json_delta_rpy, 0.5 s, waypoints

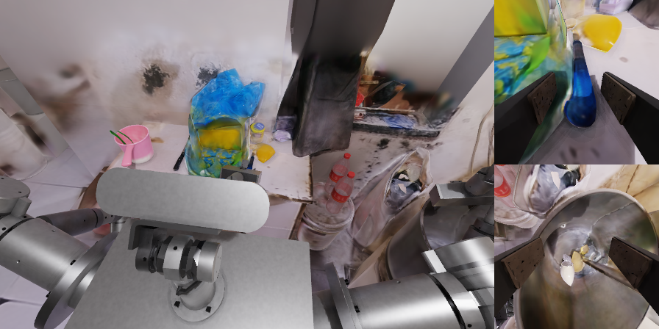R 378 -676 370, 32 -37 -87, -6 -93 37, 78. L 546 18 245, 79 -9 -61, -12 -99 0, 53. Camera -116 -74 982, 68 10 -72, 14 -99 0

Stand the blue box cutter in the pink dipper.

{"left": {"position": {"x": 1.1, "y": 0.9, "z": -0.1}, "rotation": {"roll": 0.1, "pitch": -0.4, "yaw": 0.1}, "grip": 0.21}}
